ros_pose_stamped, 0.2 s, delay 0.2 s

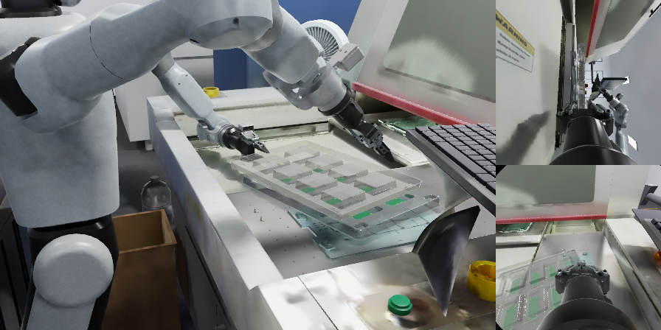R 622 -199 211, 71 -6 -71, -8 -100 0, 0. L 503 178 96, 21 -98 0, 0 0 100, 27. Camera 67 -944 555, 30 88 -37, 95 -33 -1
right_pose: {position: {x: 0.6218, y: -0.1989, z: 0.2107}, orientation: {x: 0.923, y: -0.038, z: 0.383, w: 0.015}}
right_gripper: {position: 0.0000}
left_pose: {position: {x: 0.5029, y: 0.1776, z: 0.0956}, orientation: {x: 0.704, y: 0.074, z: 0.076, w: 0.703}}
left_gripper: {position: 0.0266}

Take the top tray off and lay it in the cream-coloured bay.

right_pose: {position: {x: 0.6219, y: -0.1990, z: 0.2106}, orientation: {x: 0.923, y: -0.038, z: 0.383, w: 0.015}}
right_gripper: {position: 0.0006}
left_pose: {position: {x: 0.5029, y: 0.1774, z: 0.0983}, orientation: {x: 0.702, y: 0.077, z: 0.077, w: 0.704}}
left_gripper: {position: 0.0000}
